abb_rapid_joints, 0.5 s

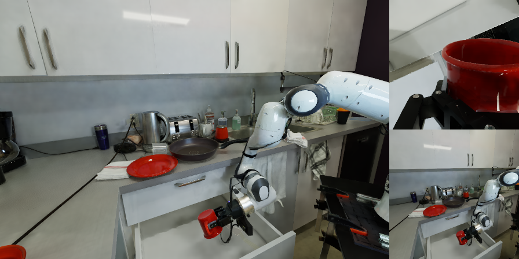R joints 0 65 5 -106 135 113 -153, 634 210 -191, 69 69 -23, -59 71 39, 81. Camera 359 716 375, 51 -83 -23, -86 -51 -6
MoveAbsJ [-0.3,64.6,5.2,-105.7,135.5,113.5,-153.3], vmax, fine, tool0;
g_MoveTo 81.1;

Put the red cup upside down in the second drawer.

MoveAbsJ [13.8,77.1,-3.8,-88.7,133.0,115.8,-161.3], vmax, fine, tool0;
g_MoveTo 40.4;
